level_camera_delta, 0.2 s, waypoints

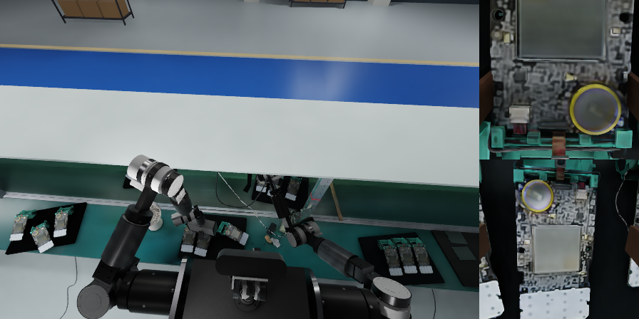R 229 1097 709, 40 82 42, 88 -21 -43, 74. L -181 1144 386, 0 100 -2, -97 1 23, 65. Camera 1195, 1 78 63, 100 -1 0

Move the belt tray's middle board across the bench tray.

R500500500500500500500 L500500500500500500464
